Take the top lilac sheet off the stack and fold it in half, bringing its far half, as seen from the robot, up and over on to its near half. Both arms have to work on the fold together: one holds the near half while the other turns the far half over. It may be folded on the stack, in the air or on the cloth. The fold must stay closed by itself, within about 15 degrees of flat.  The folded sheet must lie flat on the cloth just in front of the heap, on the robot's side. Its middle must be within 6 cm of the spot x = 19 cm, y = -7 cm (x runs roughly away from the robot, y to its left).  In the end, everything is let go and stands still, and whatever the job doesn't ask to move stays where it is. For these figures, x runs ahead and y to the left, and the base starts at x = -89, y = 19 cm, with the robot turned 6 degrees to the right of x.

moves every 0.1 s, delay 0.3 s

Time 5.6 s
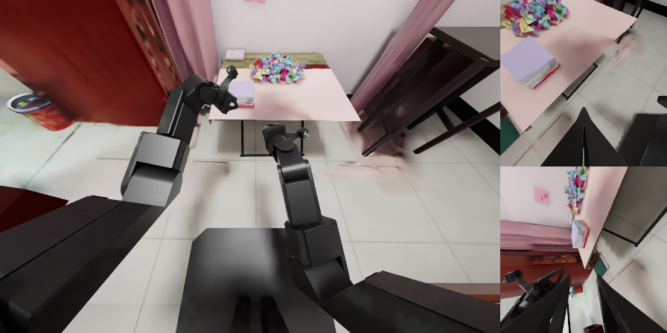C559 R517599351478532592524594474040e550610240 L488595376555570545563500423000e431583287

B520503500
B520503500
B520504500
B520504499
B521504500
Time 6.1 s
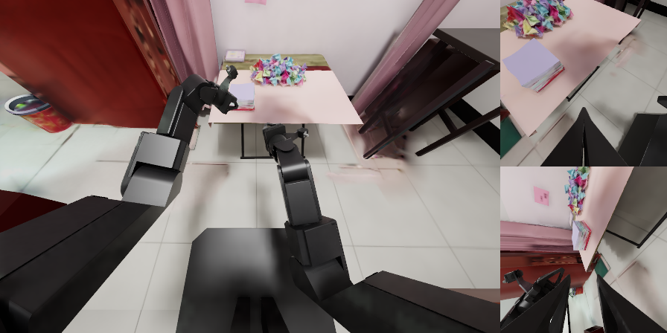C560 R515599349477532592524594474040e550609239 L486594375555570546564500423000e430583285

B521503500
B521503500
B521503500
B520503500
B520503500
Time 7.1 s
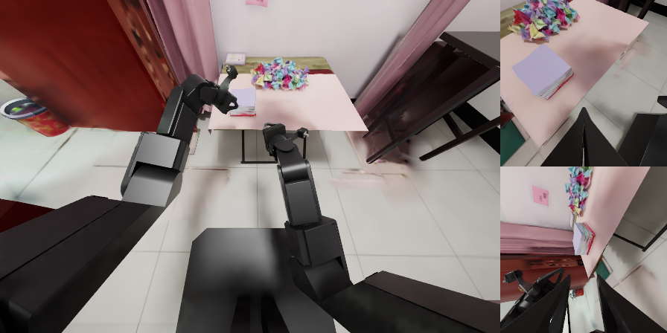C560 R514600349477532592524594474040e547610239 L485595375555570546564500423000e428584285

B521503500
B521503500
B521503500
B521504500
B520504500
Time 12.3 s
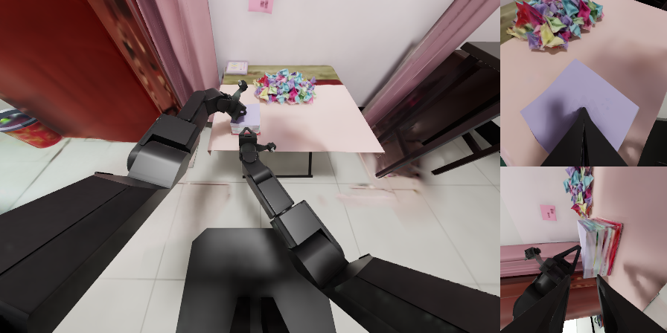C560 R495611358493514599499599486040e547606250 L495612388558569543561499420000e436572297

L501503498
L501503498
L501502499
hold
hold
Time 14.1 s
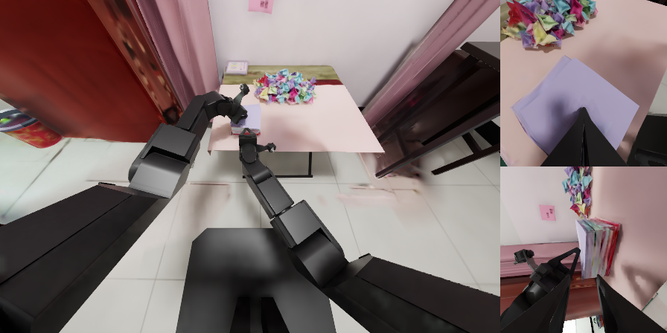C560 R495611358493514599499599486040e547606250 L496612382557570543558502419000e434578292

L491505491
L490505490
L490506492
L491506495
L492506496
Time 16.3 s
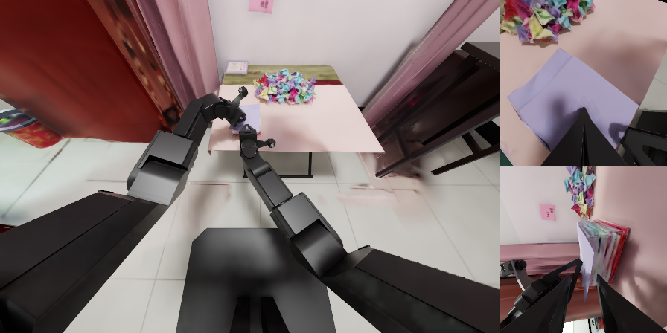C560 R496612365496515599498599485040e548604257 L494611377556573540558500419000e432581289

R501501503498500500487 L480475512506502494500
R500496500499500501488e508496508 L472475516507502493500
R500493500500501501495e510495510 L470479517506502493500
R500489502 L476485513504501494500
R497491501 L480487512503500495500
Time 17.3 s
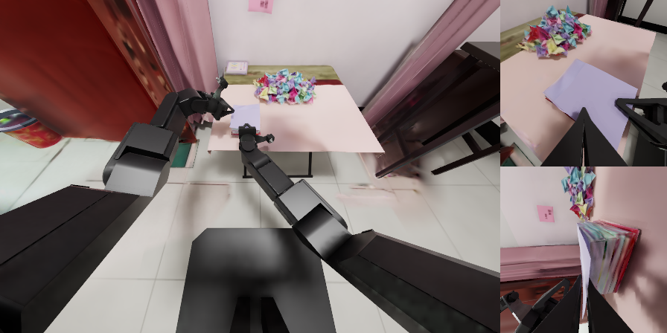C560 R495612369496516599499599484006e552600266 L480603382571557541552498414000e422574291

R499498500 L491490508503501499500
R498498499 L490490508503501499500
R498498500e508495508 L492490507
R499498500e509494510 L495491506
R502498501 L499490505
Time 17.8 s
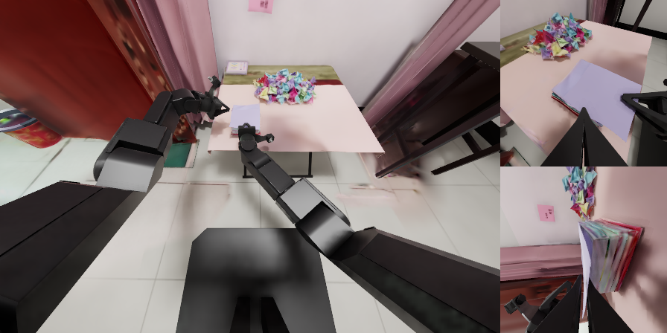C560 R495610369495515599500599485006e553599267 L476602383573554542550498414000e420571292

R504502500500500500494 L500489505
R501502499500500501494 L500489505
R501502498 L500489505
R502503499 L500491504
R500502499e505497504 L500495502
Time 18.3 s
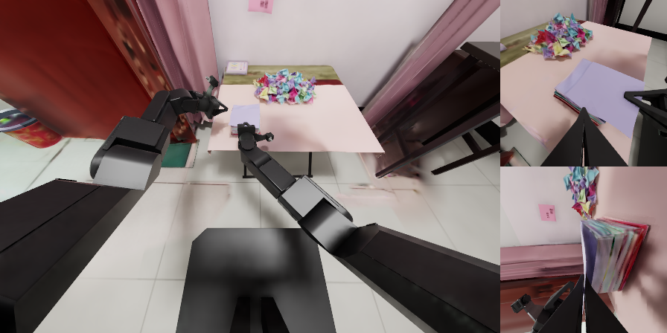C560 R494608370494513599499599487001e555598270 L475602384573554542550498414000e419570293

L500498500
R499498501 L500498500
R501497503
R501498502
hold
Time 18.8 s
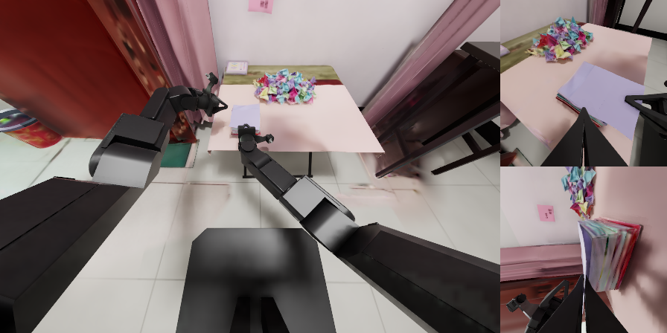C560 R494610369494514599498599486001e556598270 L475600385573553542550499414000e419569293

hold
hold
R503493498 L500498500502501496500
R506486497499499499500 L501497500504503493500
R510476495501497500500 L498501500503503494500
R512472494502496502500 L497502501502503494500
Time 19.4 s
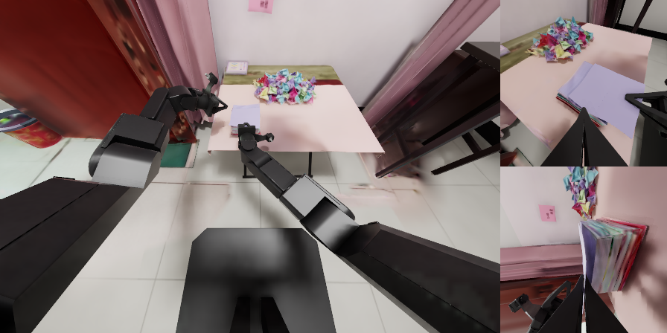C560 R495609369494514599499599486001e557597270 L475600385575551543550499413000e419569294

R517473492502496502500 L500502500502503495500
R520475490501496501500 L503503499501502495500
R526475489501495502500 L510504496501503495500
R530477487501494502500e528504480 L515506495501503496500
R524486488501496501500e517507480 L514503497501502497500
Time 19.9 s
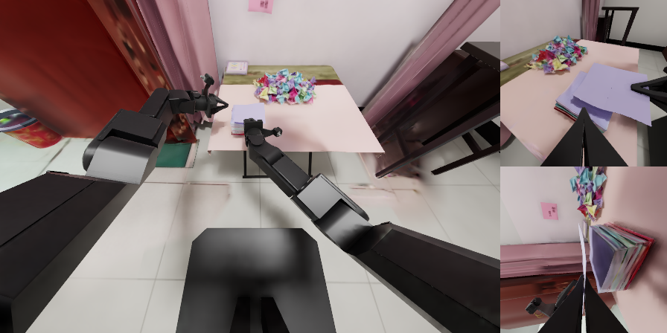C560 R501600367489515598501599485001e566597270 L476598385583538541544501410000e418566295

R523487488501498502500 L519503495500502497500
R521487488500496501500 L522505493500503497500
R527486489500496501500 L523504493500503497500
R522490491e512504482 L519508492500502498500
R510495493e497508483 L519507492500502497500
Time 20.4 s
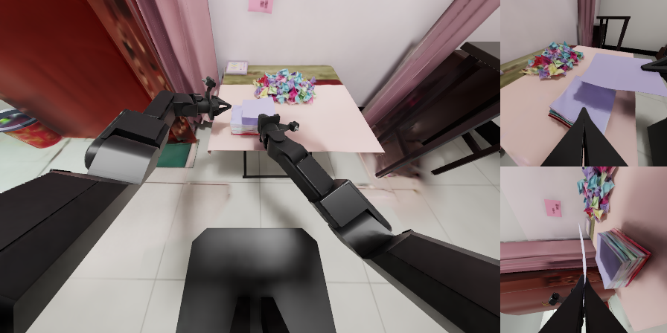C560 R513591363479514597502599486000e578597264 L481598383587531539541501409000e420566296

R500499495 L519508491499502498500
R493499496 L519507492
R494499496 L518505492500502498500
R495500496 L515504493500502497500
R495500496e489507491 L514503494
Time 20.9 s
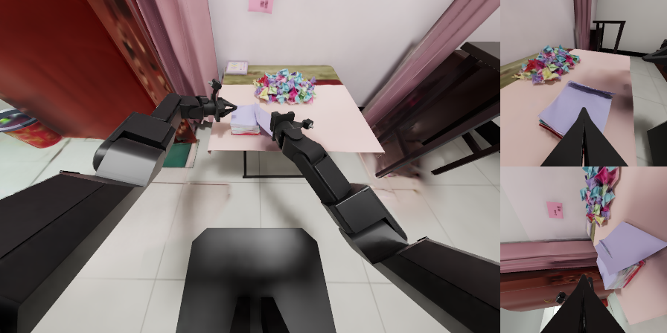C560 R520589362478515596502599485000e583598260 L486599382588530537539501408000e422567296

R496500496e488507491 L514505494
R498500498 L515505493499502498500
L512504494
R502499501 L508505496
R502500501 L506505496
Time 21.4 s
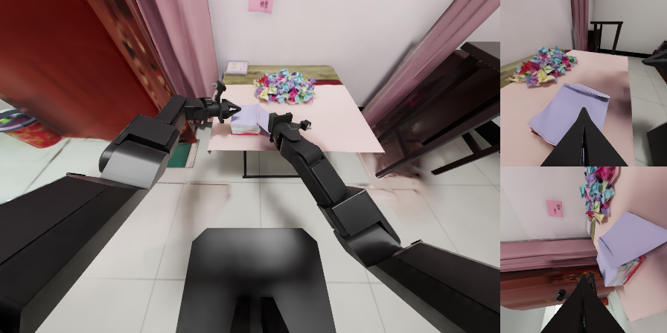C560 R518589360477515596501599485000e580599258 L491600380589528536537501407000e424569296

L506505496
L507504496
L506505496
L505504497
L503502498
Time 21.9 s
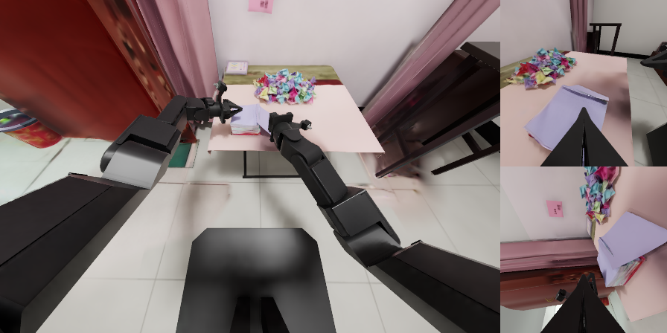C560 R519589361477514596501599486000e580599258 L491600380589527535537501407000e424569296

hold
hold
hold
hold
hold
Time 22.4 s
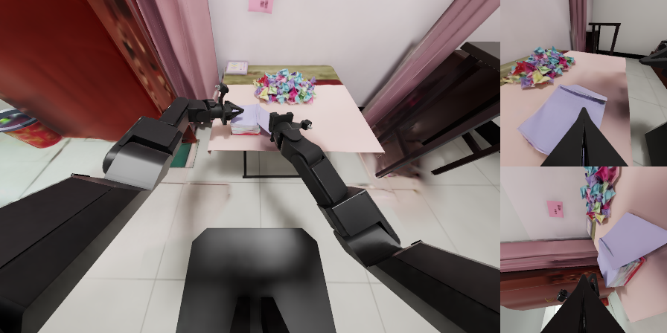C560 R519589361477514596501599486000e578600258 L493601379590527535536500407000e425570295

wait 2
R501508500495504503532
R502517500490508506532
R498522499488510509524
R499525500488511509506e463512488
R500526501487511509500e461511487
R502526501488512509500
R502525503489512509500
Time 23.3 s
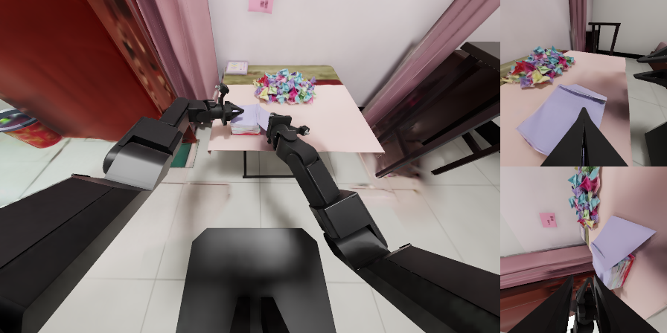C560 R520596360488526596489596473031e570603255 L493601379590527535536500407000e425570295

R503528502489512509500
R499529502489511509500
R499530502490511509500
R499527503493509508500
R498525502495506506500
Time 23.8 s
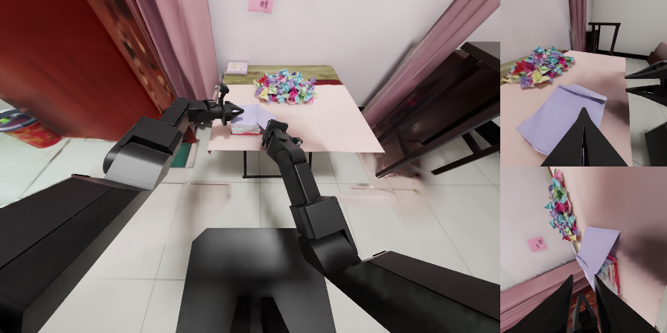C560 R521608361504542590469586461032e554606252 L493601379590528535536500407000e425570295

R498518501496503503500
R499516501496503502500
R498512503498503503500
R497511504498502503500
R498508503
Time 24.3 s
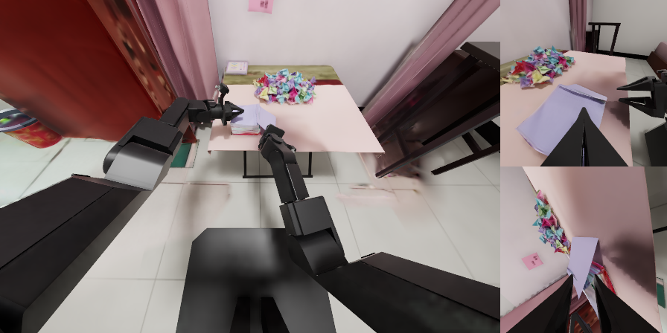C560 R522617362511549587458581460032e547606251 L493601379590528535536500407000e425570295

R499506505
R499505506500501502500
R499506507
R498503508
R498499507
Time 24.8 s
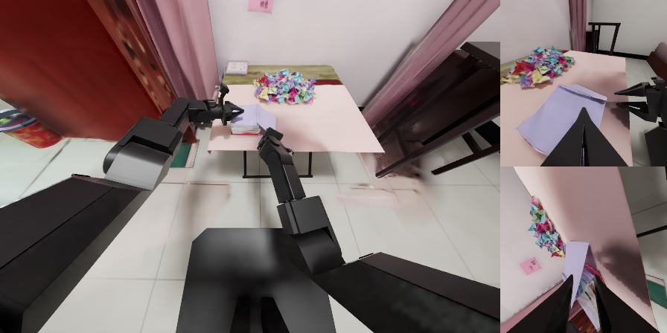C560 R522622363512551585455579459032e546606251 L493601379590528535536500407000e425570295

R499496506
R499495505
R499495505
R499496504
R499499502
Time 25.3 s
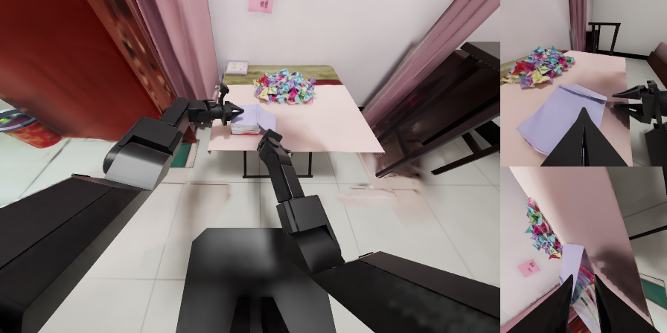C560 R521624364512551585454579459032e546606251 L493601379590528535536500407000e425570295

hold
hold
hold
hold
R499499510501501500500
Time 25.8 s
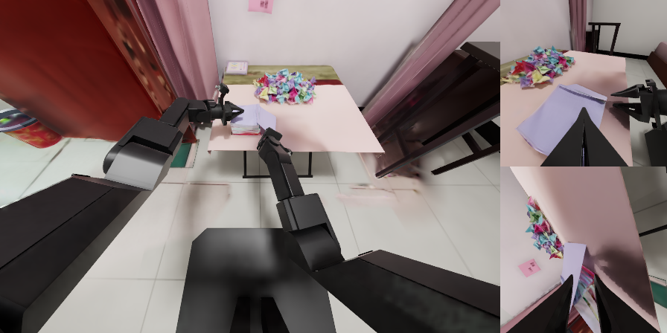C560 R521623365512551585454579459032e546605253 L493601379590528535536500407000e425570295

R499500519502501501500
R498502523502501500500
R500505520
R500508513499501499490
R501505508499500499490
R502500503501501499485
R506495501504502499491
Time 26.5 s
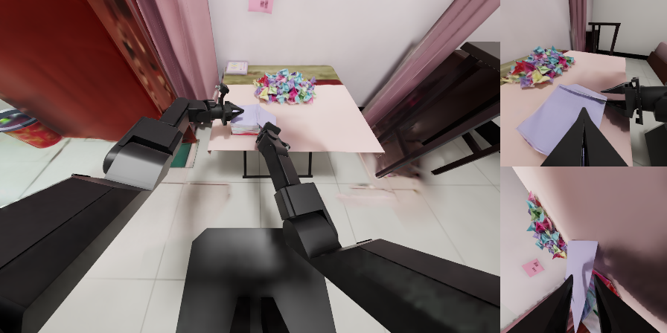C560 R521623374513548587451579463028e545602260 L493601379590528535536500407000e425570295

R508492499505503500491
R510492497506503500500
R511491497506503499500e508503495
R511495494504503498500e510503494
R508498495503501498500
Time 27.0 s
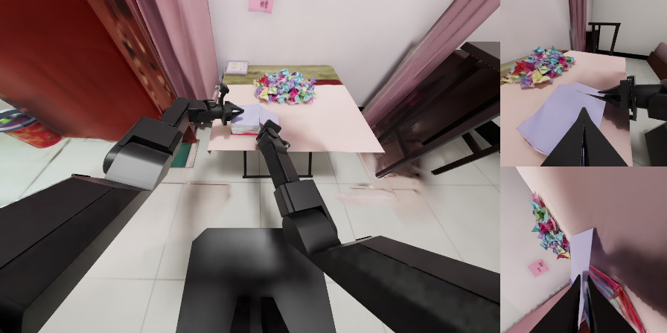C560 R522619376515542589449581470006e545602261 L493601379590528535536500407000e425570295

R510500496502502498500
R508502495501501498494
R506503495500500498494
R506503495
R506502496
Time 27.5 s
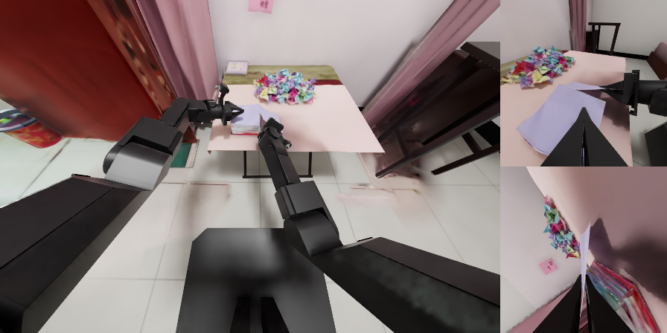C560 R524616376518537591448582477000e546602261 L493601379590528535536500407000e425570295

R506502496
R506503496
R505503497
R502501499
hold
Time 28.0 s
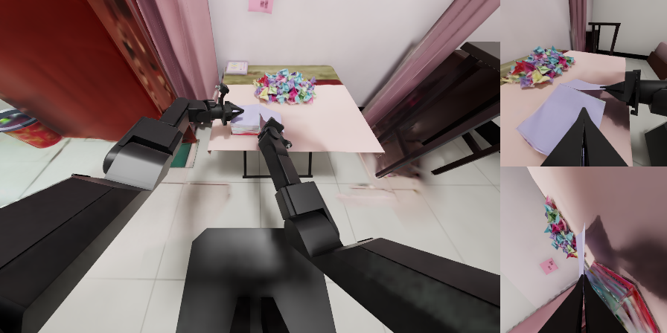C560 R525617376519537591448583477001e546602260 L493601379590528535536500407000e425570295

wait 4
R502495500
R504489500
R506480500502498497500
R507474499503496495500
R507471497504494491500
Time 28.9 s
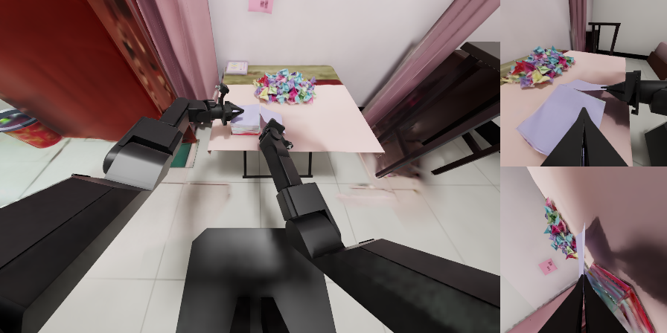C560 R526616375519538591450583476001e549603260 L493601379590528535536500407000e425570295

R507470495506492487500
R504471494507492485500
R503474493506492486500 L500500500
R500476492506492487500 L503500501
R501476491507493487500 L505500502
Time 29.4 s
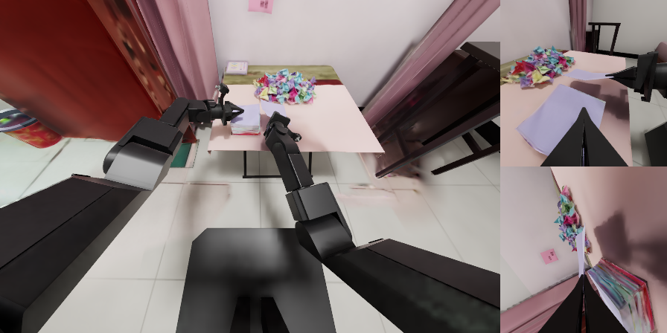C560 R529604373514529594468592476001e556603260 L493601379590528535536500407000e425570295

R501480489506493488500 L509501504500499500500
R500482488506493488500 L510501505
R500488492504496493500 L506501503
R500491493503497494500 L505503504500499502500
R498492492503496493500 L506503505
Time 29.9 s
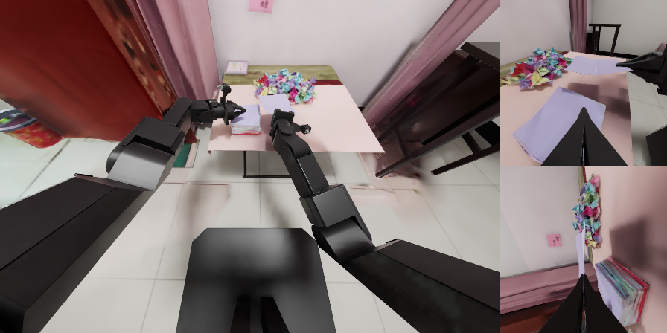C560 R529594369507518598493598482001e567602259 L496600379590526535537500407000e427571296

R500492492504496492500 L509503504500499502500
R501495496502499496500 L508503504
R500498498 L505502504
R498499499 L504503504
L505501505500499502500
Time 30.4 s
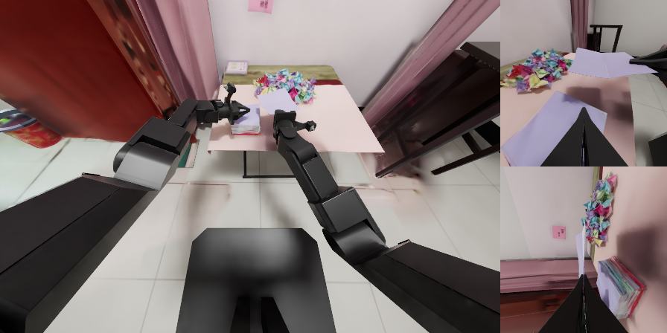C560 R529591366503513599504599487001e573601258 L500601380590525537538499408000e430571296

L505498506
L503497505
L499498505
L497498505
L497498505
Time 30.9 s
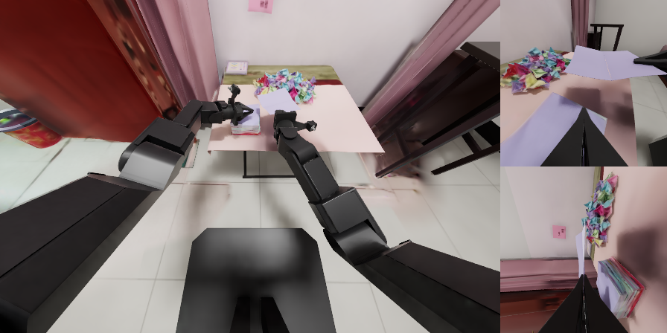C560 R529591366503513599504599487001e573601258 L503602381589526537539498408000e432571297

L497497504
L498497504
L498497503
L499499502
L498501501
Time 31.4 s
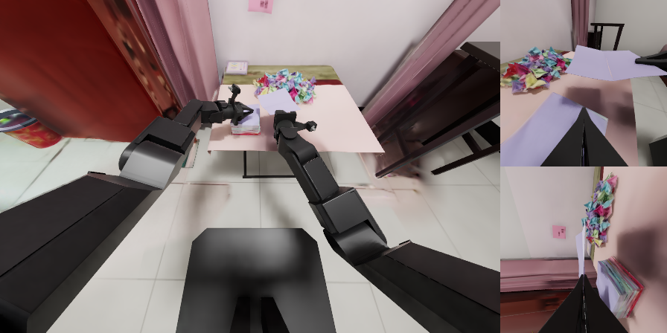C560 R529591366503513599504599487001e573601258 L503602381589526537539499408000e432571297

hold
hold
hold
hold
L514499504
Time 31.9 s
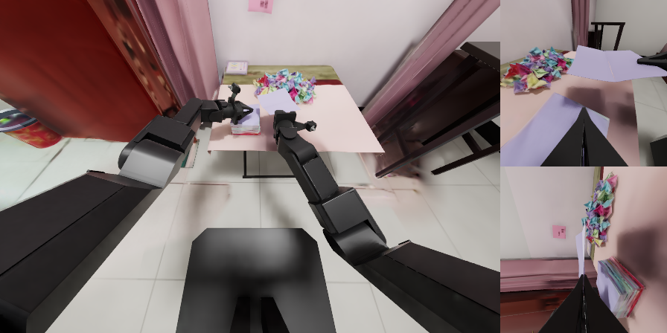C560 R529591366503513599504599487001e573601258 L503602382589527537539500408000e433570298

L529499508
L531497505
L527498504
L518502508499499500500
R501500502499499499500 L510499511498498502500
R501500503 L508492510498500502500
R503498505498500499500 L504486511499500502500
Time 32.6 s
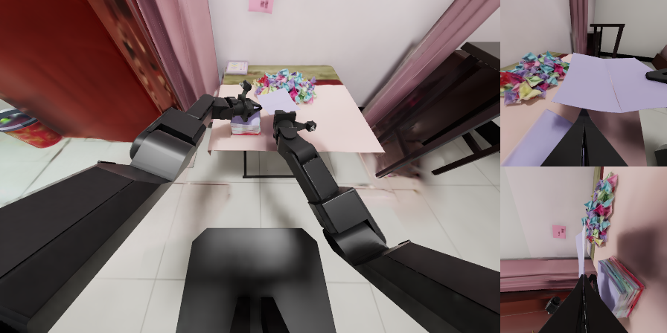C560 R529591366503513599504599487001e573601258 L513602386588527538540501408000e441565303

R504497506497500499500 L500483513498500503500
R504494508497500499500 L504477507498500502500
R505491510498500499500 L506474502498500503500
R505491510498500500500 L512467491500501499500
R503493509497500500500 L513472483500500499500
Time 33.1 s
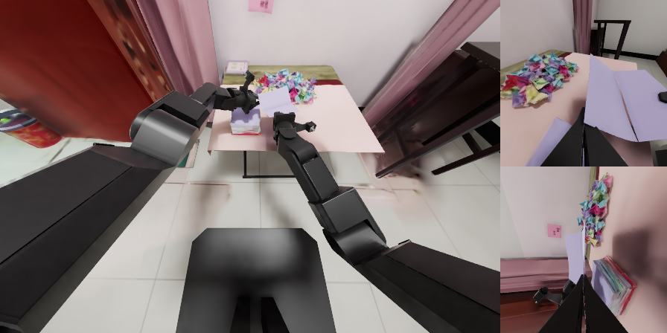C560 R529593366503519598508598480001e573601259 L514596392585537538540501409000e444559307

R505493509497500499500 L513481475501500499500
R503492509497500500500 L513487473
R503493508 L511488481501501497500
R503493508499500500500 L510492486500500499500
R503496508497500500500 L511496486
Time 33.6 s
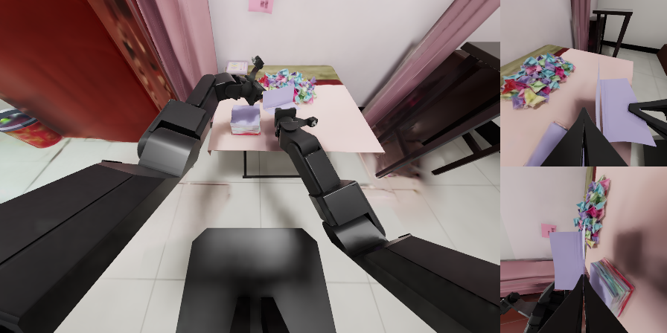C560 R530593368504525597510596475001e573599262 L519587385583541536540500408000e444567302

R502494508 L511498486500501498500
R502494507499500500500 L509505487
R501496506 L506503490499500499500
R501495506499500501500 L507504489
R501495506 L507504490e498504496
